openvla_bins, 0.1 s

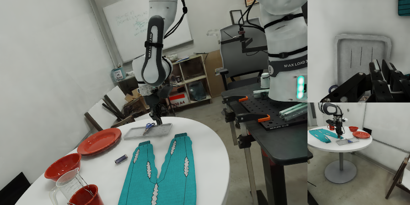R 30 105 914, 29 91 29, -29 37 -88, 12. Camera 439, -30 -90 -30

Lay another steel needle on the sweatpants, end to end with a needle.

128 128 128 128 128 128 34
